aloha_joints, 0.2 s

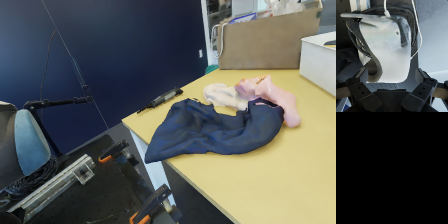R joints -259 -118 144 -106 -113 -66, 78 -203 180, -41 8 -91, -19 -98 -1, 85. Camera 303 -361 362, 39 78 -49, 81 -54 -23
[-4.529, -2.059, 2.505, -1.845, -1.966, -1.160, 1.00]

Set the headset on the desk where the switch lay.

[-4.540, -2.055, 2.517, -1.866, -1.972, -1.172, 1.00]
